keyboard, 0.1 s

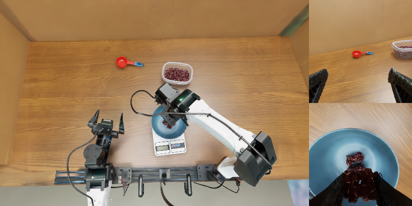R 64 771 216, -9 99 11, 74 -1 68, 41. L -193 717 208, 12 7 99, 98 15 -13, 91. Camera 903, -1 94 34, 100 1 0

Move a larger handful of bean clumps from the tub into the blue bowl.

R> f11 w1 x3
